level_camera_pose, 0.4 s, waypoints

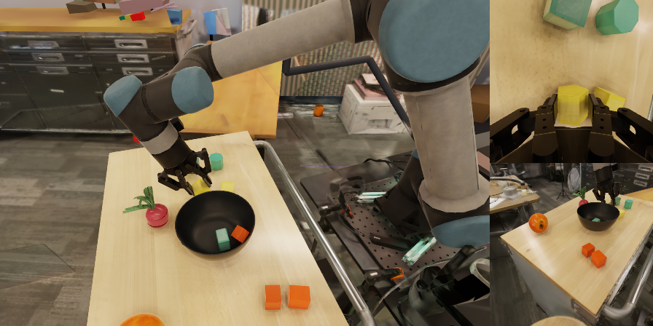R -117 505 501, 39 92 6, 87 -39 29, 36. Camera 547, 0 65 76, 100 0 0
R471626375539592506587461529036

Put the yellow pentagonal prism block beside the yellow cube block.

R471627375539592506587461530000
